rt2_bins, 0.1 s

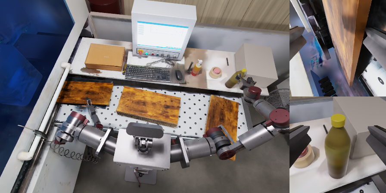R 603 -744 396, 87 -32 -37, -35 -94 0, 71. L 382 575 79, 74 59 -32, -46 9 -88, 70. Camera -184 -4 1379, 46 3 -89, 10 -99 2

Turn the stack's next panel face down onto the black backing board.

0 128 128 128 128 128 128 32 128 129 122 123 134 128 39
